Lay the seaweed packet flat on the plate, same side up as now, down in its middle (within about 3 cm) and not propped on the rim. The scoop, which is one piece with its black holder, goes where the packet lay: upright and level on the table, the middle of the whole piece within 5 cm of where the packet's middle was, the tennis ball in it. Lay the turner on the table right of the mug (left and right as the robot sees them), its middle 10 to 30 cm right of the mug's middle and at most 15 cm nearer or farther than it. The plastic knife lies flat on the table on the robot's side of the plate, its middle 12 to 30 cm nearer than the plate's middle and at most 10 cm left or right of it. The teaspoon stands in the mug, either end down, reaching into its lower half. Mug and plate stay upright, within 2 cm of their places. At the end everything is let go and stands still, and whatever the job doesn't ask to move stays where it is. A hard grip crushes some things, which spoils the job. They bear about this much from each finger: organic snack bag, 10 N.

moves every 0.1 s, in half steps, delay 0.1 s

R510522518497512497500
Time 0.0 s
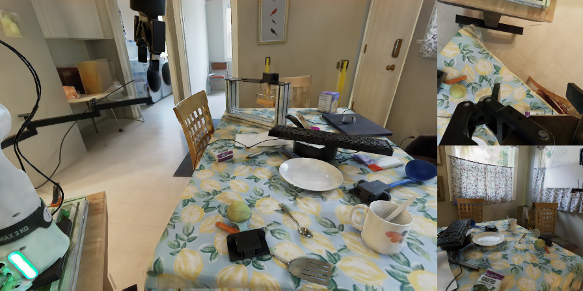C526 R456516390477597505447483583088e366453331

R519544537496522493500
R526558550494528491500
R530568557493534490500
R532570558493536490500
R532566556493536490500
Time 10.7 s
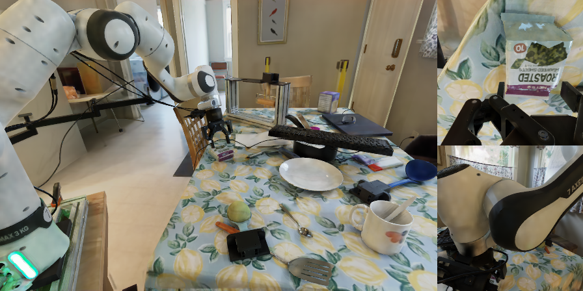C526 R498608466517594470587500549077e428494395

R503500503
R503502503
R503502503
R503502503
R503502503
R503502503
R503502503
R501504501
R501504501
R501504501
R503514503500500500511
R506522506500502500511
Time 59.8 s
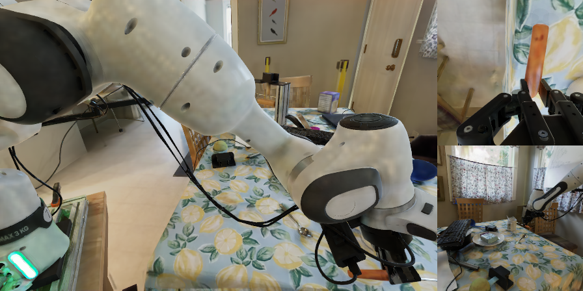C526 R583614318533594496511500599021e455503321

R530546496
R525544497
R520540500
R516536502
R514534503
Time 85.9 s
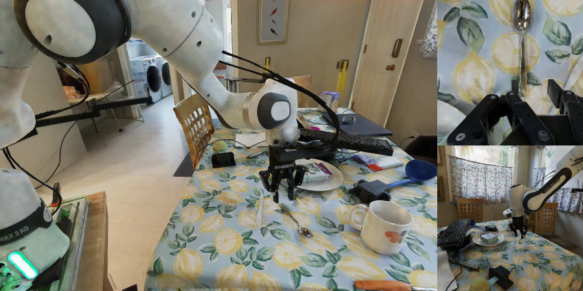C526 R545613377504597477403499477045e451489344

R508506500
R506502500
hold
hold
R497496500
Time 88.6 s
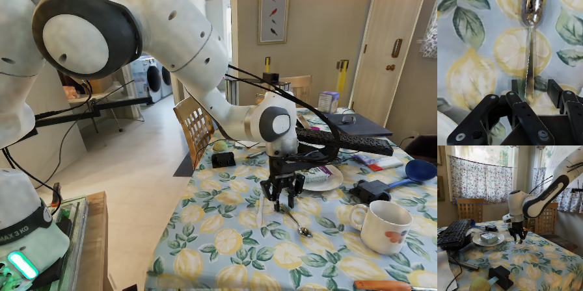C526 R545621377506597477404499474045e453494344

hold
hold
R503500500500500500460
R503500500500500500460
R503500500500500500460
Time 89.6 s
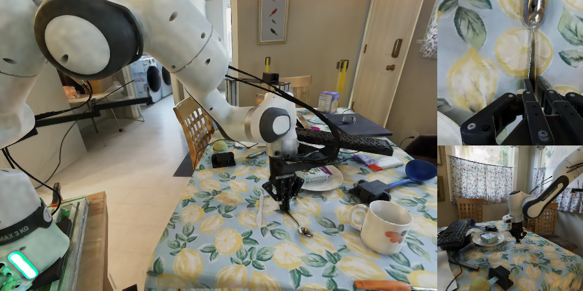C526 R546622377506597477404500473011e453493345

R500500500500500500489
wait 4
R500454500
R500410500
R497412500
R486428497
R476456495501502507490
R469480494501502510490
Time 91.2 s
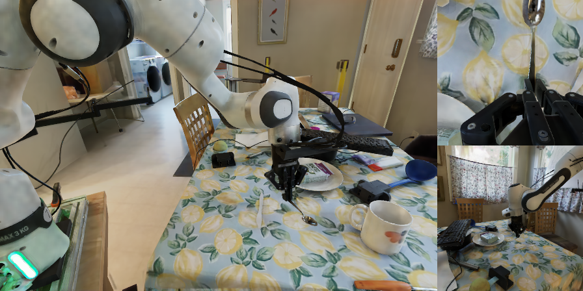C526 R547611377506597477404500473011e450489345

R493492499
hold
hold
R501504501
R504504501
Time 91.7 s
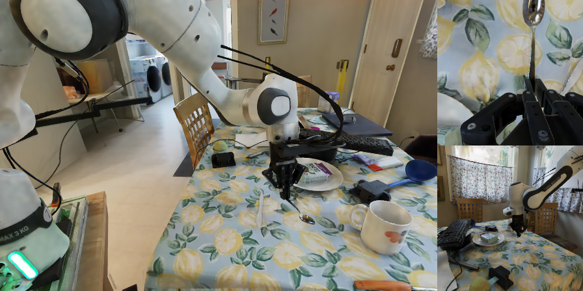C526 R545610377506597477404499473011e449487344

R504504501
R506502500
R506502500
R506502500
R506502500
R506502500
R524486493513510496490
R544468488526522492490
R562452481535530488490
R571440478540532486490
R571436478541532485490
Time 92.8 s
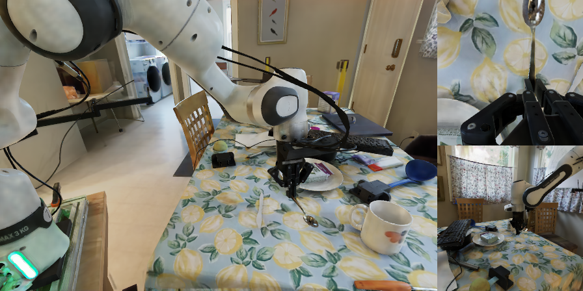C526 R552605374507599489401505487011e449487339

R568436484541532485490
R568438487541530485490
R567440488541530485490
R567440488541532485490
R569440488541532485490
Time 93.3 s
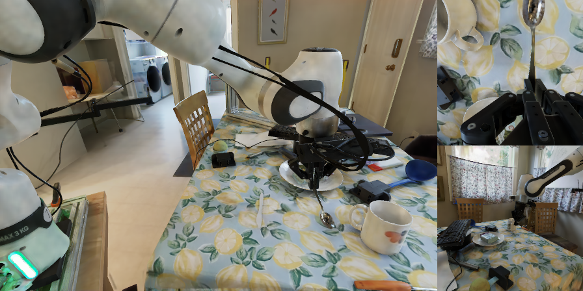C526 R564593369515598513402514511011e448486330

R571442487543532486490
R574444487544532485490
R577446487544532485490
R578448485543532483490
R579450484543532483490
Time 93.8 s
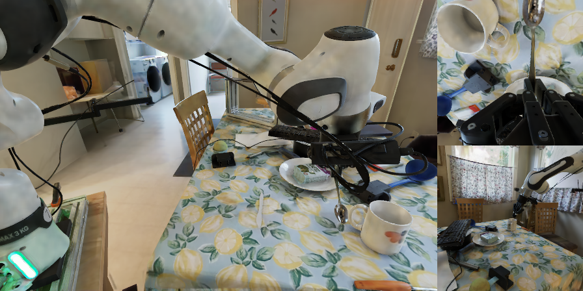C526 R575581365528590532408515536011e446486322

R581448485544532485490
R581448485544534485490
R581448483544534485490
R578452482544536485490
R575454482544536485490
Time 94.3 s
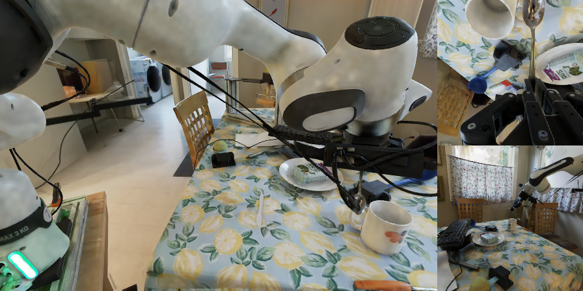C526 R587571361544577547419510558011e447490315

R569462482544536485490
R567466482545536486490
R574476478533528490490
R585482473520518495490
R581512471511510497490
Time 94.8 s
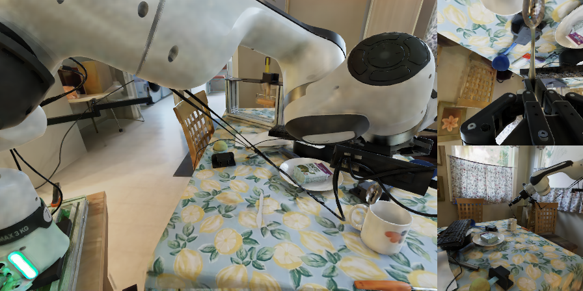C526 R597564357558562553431502573011e449497310

R574542478507506499490
R550580485
R531602489
R520584492
R516578490
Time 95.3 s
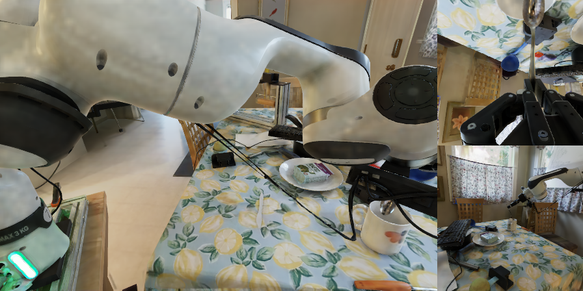C526 R604575354558561554433498574011e453507311

R514566489
R513562490496502496490
R513548493496502496490
R513544493496502496490
R513538493496502496490
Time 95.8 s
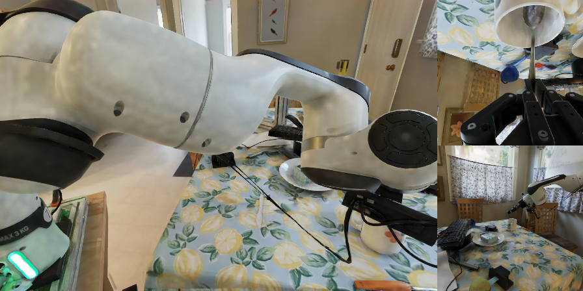C526 R603584353557561555433497574011e455513310

R513536493496502496490
R513534493496502496490
R513532493496504496490
R513532493496504496490
R511530494496502496490
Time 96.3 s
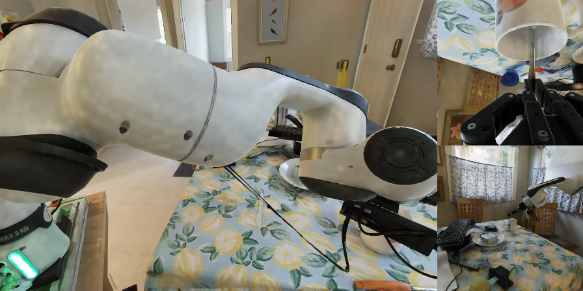C526 R603589353558561555433497574011e455515310

R511530494
R511526494
R514520494
R513514496
R513510496
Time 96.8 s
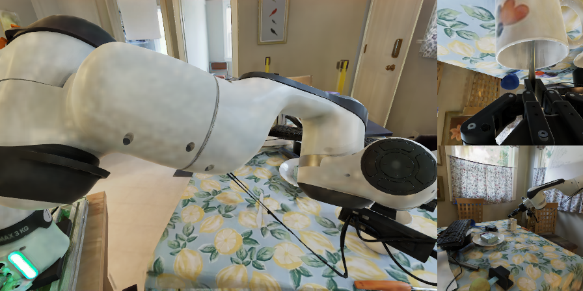C526 R602592353558561555433497574011e456517310

R514508497
R514508497
R513508499
R508508500
R504506499
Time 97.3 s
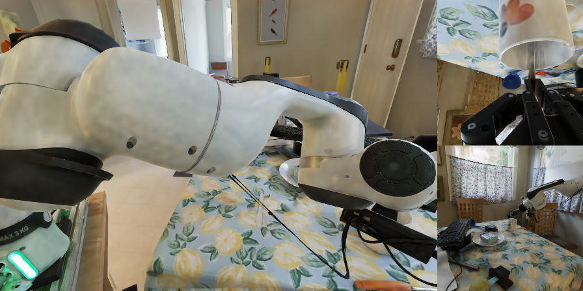C526 R604592352559560554433499574011e456518310

R503504497
hold
hold
hold
hold
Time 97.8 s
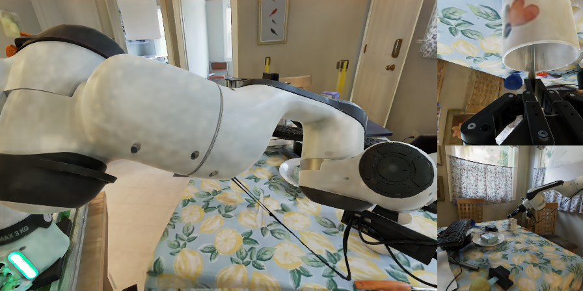C526 R605593352560560553433500574011e456519310

hold
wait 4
R497500500501500501525
R497500500501500501525
R497500500501500501525
R496500501501500501515
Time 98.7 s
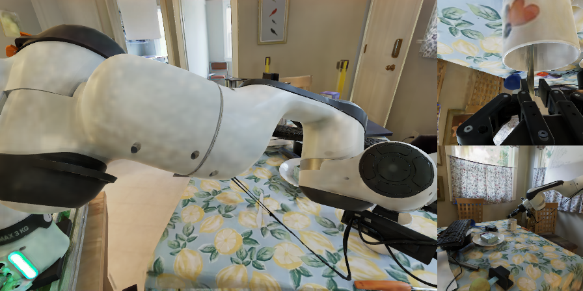C526 R605593352560560553433500574030e456519310

R496500501501500501506
hold
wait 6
R478468483
R459434464
R441404448
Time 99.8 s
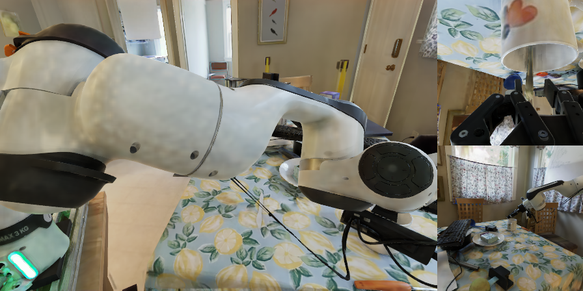C526 R604591351559560553433499575036e455516308

R427384440
R437414458
R449450482
R466482502
R480496514
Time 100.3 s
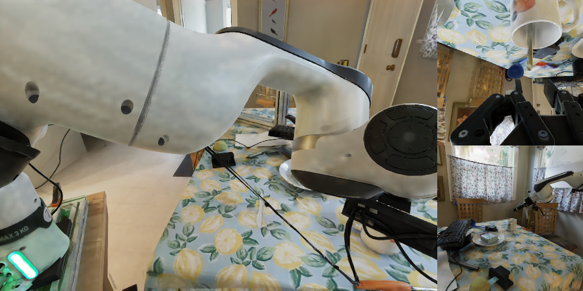C526 R596577342560560553433500575036e448505301

R490496513
R494492506
R499486501
R500488497
R501492496
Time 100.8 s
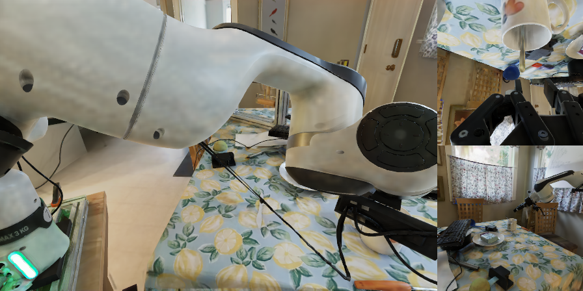C526 R594577344559560554433498574036e447504301

R501498496
hold
R501504499
hold
hold
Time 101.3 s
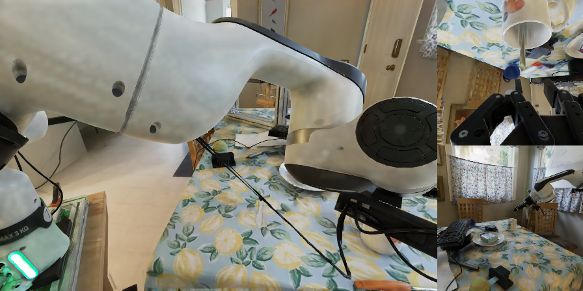C526 R594577344559560554433499574036e447503301

hold
hold
hold
hold
hold
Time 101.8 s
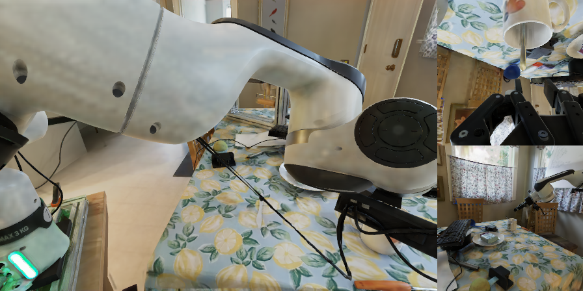C526 R594577343559560553433500574036e447503301

hold
hold
hold
hold
hold
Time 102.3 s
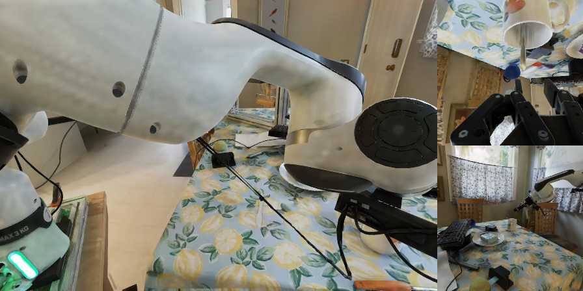C526 R594577343559560553433500574036e447503301

hold
hold
hold
hold
hold
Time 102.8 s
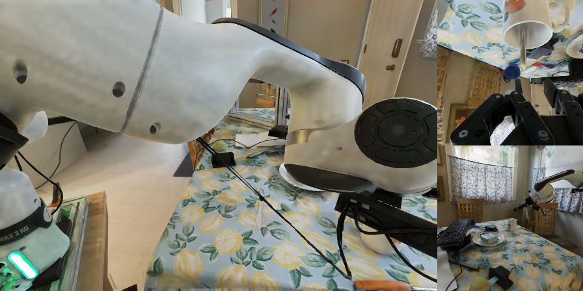C526 R594577343559560553433500574036e447503301

done
